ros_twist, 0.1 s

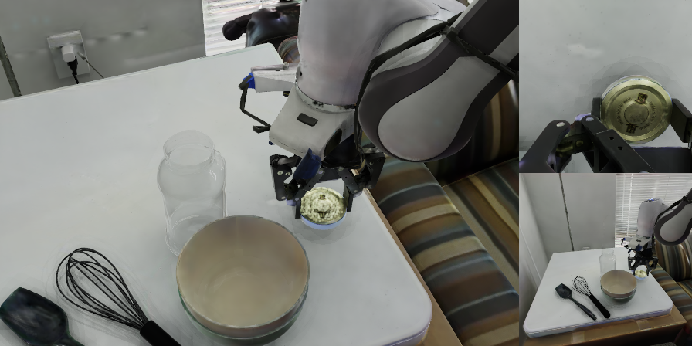R 586 5 37, 0 1 -100, -68 -74 -1, 65. Camera 329 478 683, 41 -54 -74, -80 -61 0

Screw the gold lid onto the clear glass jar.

twist: {linear: {x: 0.028, y: 0.057, z: 0.225}, angular: {x: 0.00, y: 0.04, z: 0.37}}
gripper: {position: 0.025}
